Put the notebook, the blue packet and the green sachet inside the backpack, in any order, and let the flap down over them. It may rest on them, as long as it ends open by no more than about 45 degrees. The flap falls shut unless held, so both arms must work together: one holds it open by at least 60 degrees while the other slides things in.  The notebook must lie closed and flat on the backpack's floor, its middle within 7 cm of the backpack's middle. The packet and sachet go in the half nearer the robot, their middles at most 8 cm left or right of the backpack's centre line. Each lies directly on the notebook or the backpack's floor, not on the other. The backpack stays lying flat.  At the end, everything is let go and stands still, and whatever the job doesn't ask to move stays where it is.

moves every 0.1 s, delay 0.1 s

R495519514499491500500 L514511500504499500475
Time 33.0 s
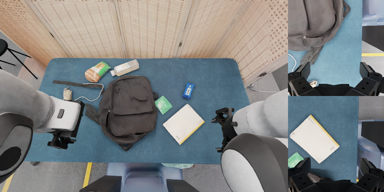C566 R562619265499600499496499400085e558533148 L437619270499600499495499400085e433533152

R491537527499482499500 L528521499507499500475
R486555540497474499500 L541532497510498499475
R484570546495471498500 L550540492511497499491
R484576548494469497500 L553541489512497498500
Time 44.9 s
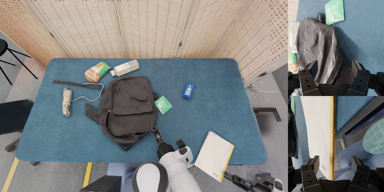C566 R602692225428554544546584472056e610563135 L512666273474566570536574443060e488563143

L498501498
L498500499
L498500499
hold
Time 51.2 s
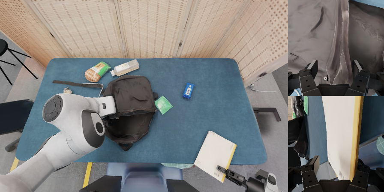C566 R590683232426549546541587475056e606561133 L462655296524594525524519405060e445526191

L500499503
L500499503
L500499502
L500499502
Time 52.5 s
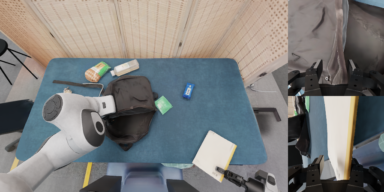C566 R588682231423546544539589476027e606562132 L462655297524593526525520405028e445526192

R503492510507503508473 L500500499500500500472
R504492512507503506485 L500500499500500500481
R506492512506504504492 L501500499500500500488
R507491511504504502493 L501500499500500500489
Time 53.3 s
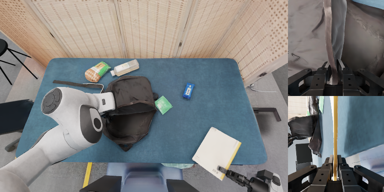C566 R587672235420538547533592482006e603562129 L462652299525595520523514404011e444526193

R431459544496496501494e495492503 L496470533478499499490
R425468549495496501494 L496475534477499499490
R424470555496497502494 L496479536476499499490
R425469559497497502494 L497482537476499499490
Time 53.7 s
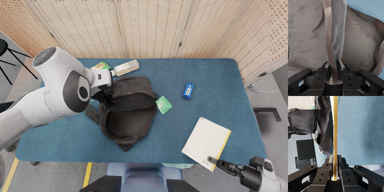C566 R566659246418542539536591479006e601559132 L460641308528596498522491403011e439527203

R425466562498496503494 L497484539475499499490
R425463563499496503494 L496485541475499500490
R446469548500498504494 L496486542475500500490
R468477532500500505494 L496487544475500500490
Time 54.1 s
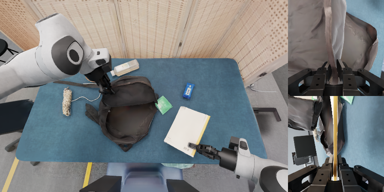C566 R548653259417544533539590479006e611560140 L459635316531593479521471406011e431532219

R488484518501503505494 L496489545475500501490
R502488514501505505494 L497490546474500502490
R504488513501505505494 L498495535481499504490
R503489512501505504494 L499499524488499505490
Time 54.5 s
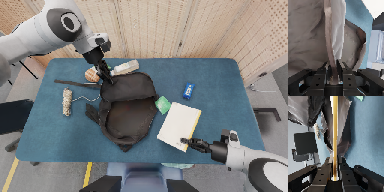C566 R542651263416544531538590478006e618562147 L458631328534582455517447417011e423547240

R501490510502503504494 L499500514494499506490
R499492507502502503494 L497497507498499506490
R498495504 L496493504500499507490
R498498502 L495492503501499507490
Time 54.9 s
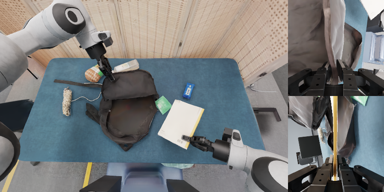C566 R542648265415540534534591478006e618564146 L459632331536579451517443420011e422555249

L495495501500499507490
R499503499 L496498500500499506490
R499503499 L496500498500499504490
R499503499 L496501498
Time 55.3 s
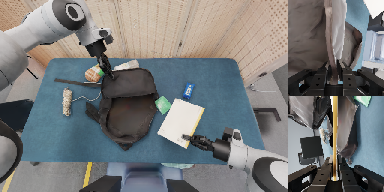C566 R542647266415539535534592479006e619565145 L459631332532581451519444419011e423555249

R499503499 L496501498
R499503499 L497501498
R499503499 L499501498
R500503499 L500501498
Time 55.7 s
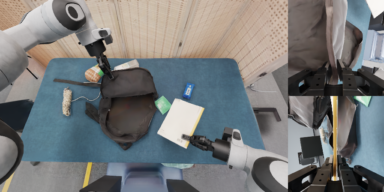C566 R542647266415540535534592479006e619565146 L457631332531582451521444420011e423555249

R500503498 L501501497
R501503498 L501501497
R501502499 L501501498
R501502499 L501500498
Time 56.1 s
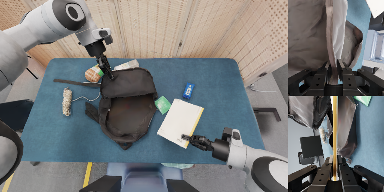C566 R542648266415539535534592479006e619565146 L458631332531582452521444420011e423554248

R501502499
R501502499
R501502499
R501502499
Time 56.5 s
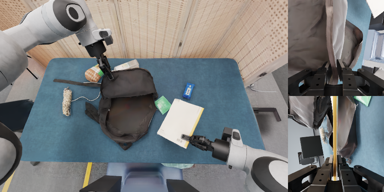C566 R542648266415539535534592479006e619565146 L458631332531582452521445419011e423554248

R501502499
R501502499
hold
hold
hold
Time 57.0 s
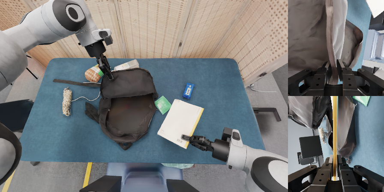C566 R542648265415540534534591479006e619564146 L457631332531582452521445420011e423554248

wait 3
R479503505498500500494
R458507510497499501494
R438512513496497500494
R426516513494495498494
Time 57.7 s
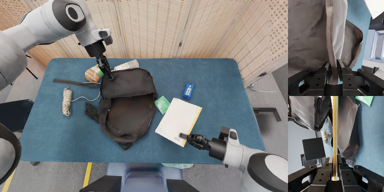C566 R535649268415539536532592477006e623565157 L457631332531582452521445420011e423554248

R425515515495494499494
R428510519496495503494
R436505526497496506494
R441503531498497509494
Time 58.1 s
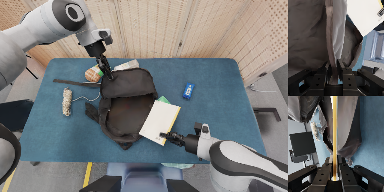C566 R517657269416547527541588475006e631568184 L457631332531582452521445420011e423554248

R448506532498497508494
R452508533499496508494
R457510533500494506494
R461512534501493505494
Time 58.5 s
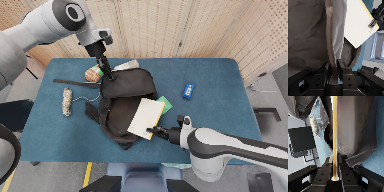C566 R500662276413545520541588476006e630578211 L458631332531582452521445419011e423554248

R466514533503492504494
R468514531503491504494
R472514528504490504494
R475514527505490504494
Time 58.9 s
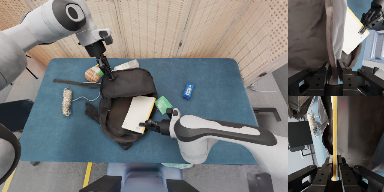C566 R493667283412546514543588481006e625581224 L458631332531582452521445419011e423554248

R479513524506489504494
R481513522506489503494
R483513521506489503494
R484514520506489502494
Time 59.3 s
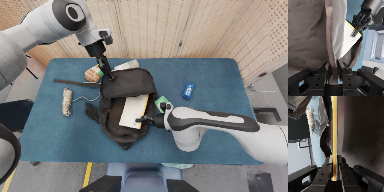C566 R488672290411546507545589492006e619583233 L458631332531582452521444419011e423554248

R487509514504492502494
R489504509503494503494
R493502504502497502494
R495501503502497502494
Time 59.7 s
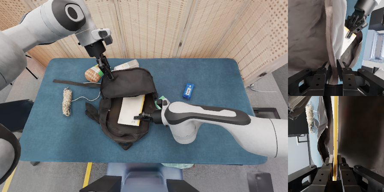C566 R486675293411545504545589496006e616584237 L457631332532582452521444420011e423554248

R495501502502497502494
R495501502501497502494
R494500502501498502494
R494500502
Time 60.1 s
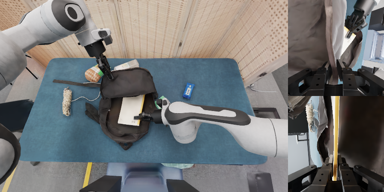C566 R486675293411545503545589498006e616584237 L457631332532582452521444420011e423554248

R494499501
R495499501
R495498501
R496498501
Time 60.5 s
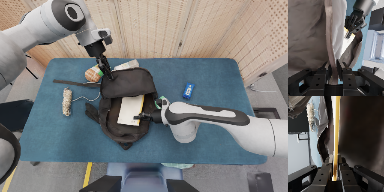C566 R485675293410544503544590499006e616585237 L457631332532582452521444420011e423554248

R497498500
R498498500
R499498500
R500498500
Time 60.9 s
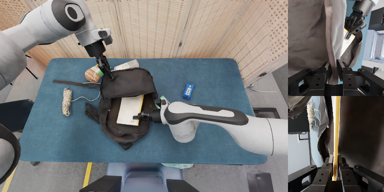C566 R484675293410544502544590499006e616586238 L457631332532582452521444420011e423554248

hold
hold
R499498500500501498540
R497498500500501495540
R496498500500501493540
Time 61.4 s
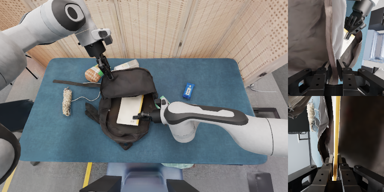C566 R484675293410544502544590499012e615586238 L458631332532582452521444420011e423554248

R496500499499502491540
R500504498497502488540 L497501502
R504506498497502487540 L495500502
R507506498497502485533 L495500502
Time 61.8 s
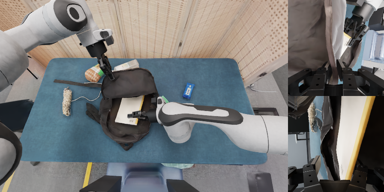C566 R479674293412547503547588500064e611583241 L459631331531581451520444420011e423554248

R509505499497503485521 L495500502
R515507499497503487510 L495500502
R520509499497503490500 L495500502
R529507499497503492500 L496500502
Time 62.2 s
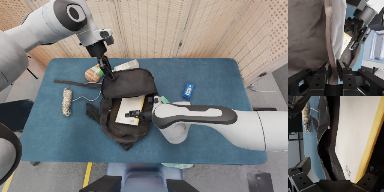C566 R478674294416554503554584501085e607578242 L458631331532581451520444420011e423554248

R536506498497503494500 L497500502
R547496495497503495500 L498500501
R556486491496502496500
R568470487496502495500
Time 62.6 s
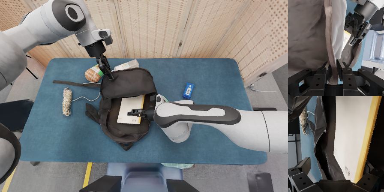C566 R484672296417555505555583500085e609573237 L458631332532581451521444420011e423554248

R577459484496501494500
R582463489495503488500
R585474494493505483500
R584494507490508475500e457424453
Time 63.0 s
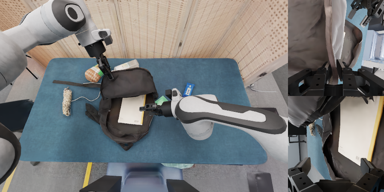C566 R503657299417555507555583500085e613561223 L458631332532581451521444420011e423554248

R581509518488509469500
R580516530487511465500
R580517540488512464500
R582515547488513463500
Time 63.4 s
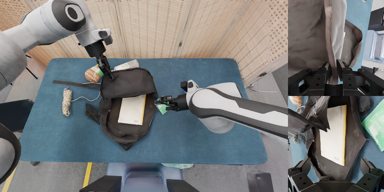C566 R524659308434575508574567488085e602547217 L458631332532581451521444420011e423554248

R583511550489513463500
R582505551490514464500
R581502551491514466500
R581501550491515469500e480510528
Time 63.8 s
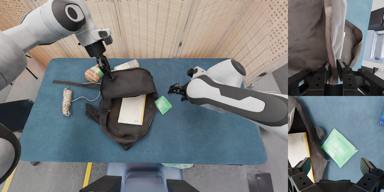C566 R545664325466594506591535476085e587542224 L458631332532581451521444420011e423554248

R580502549491515471500e491519532
R570510543492514476500
R558520538493512482500
R538537525495509490500
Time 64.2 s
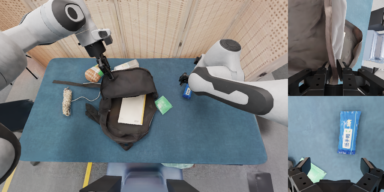C566 R563664337493600503594508466085e582546231 L458631332532581451521444420011e423554248

R523547514496507495500e521537529
R515536506497506498500e520527518
R511520503498506500500
R511502503500505501500
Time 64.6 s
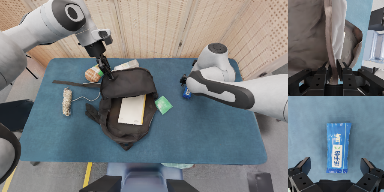C566 R567680341500600499593499463085e585555240 L458631332532581452521444420011e423554248

R513490504501505501500
R513486502501505500500
R512487501500505500500
R511490498500504500500
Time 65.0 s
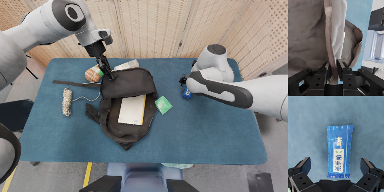C566 R568679343499600501592501461085e587557241 L458631332532581452521444420011e423554248

R508493495
R504496494
R500498494
R497500495
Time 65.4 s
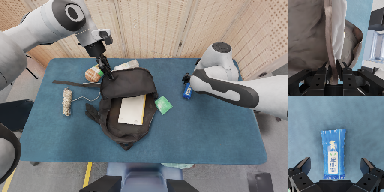C566 R571677343500600501591501459085e588556240 L458631332532581452521444420011e423554248

R496501495
R497501496
R499500497
hold
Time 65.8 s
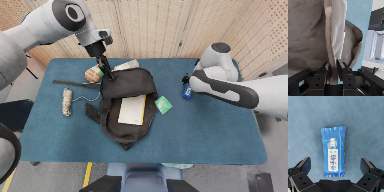C566 R570677341500600500591500459085e587556240 L458631332532581452521444420011e423554248

hold
hold
hold
hold
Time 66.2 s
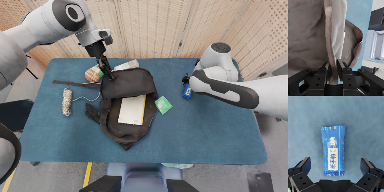C566 R570677341500600500591500459085e587556239 L458631332532582452521444420011e423554248

hold
hold
hold
hold
